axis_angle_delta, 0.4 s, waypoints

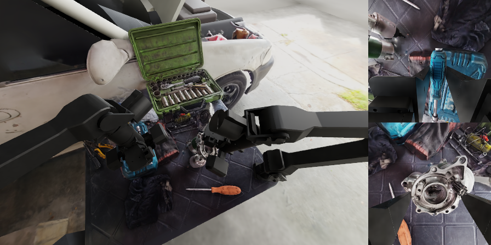R 139 -203 120, 30 31 -90, 72 -70 0, 77. L 200 10 133, -9 -20 -98, -10 98 -19, 20. Camera 5 -46 572, 51 -21 -83, -38 -93 0

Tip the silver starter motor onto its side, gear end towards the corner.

right position: -1.1 -1.2 -0.6; rotation: -0.62 0.73 0.28 0.8; gripper: 6.0
left position: 0.6 -2.0 -1.2; rotation: 0.13 -0.98 0.13 2.3; gripper: 1.0
